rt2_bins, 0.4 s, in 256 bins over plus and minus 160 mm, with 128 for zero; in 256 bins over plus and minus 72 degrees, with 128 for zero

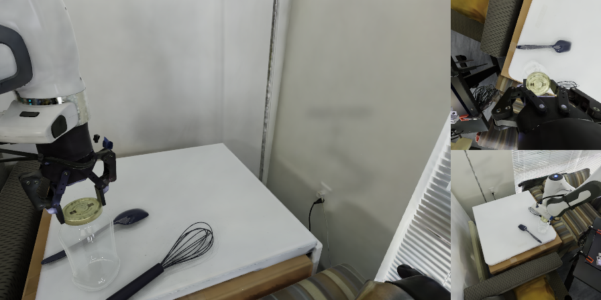R 521 49 170, 1 1 -100, 98 -19 1, 65. Camera 334 -360 492, 76 47 -45, 54 -84 4

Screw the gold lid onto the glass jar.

0 128 128 128 128 128 129 181
